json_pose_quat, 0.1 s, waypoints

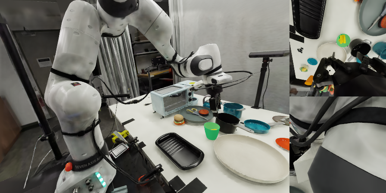R 614 -93 168, 6 -14 -99, 91 40 -1, 87. Camera 61 -420 504, 40 86 -32, 87 -46 -16
{"arm": {"position": [0.614, -0.093, 0.168], "rotation": [0.062, 0.544, 0.836, -0.044], "gripper": 0.087}}

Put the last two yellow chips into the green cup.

{"done": true}
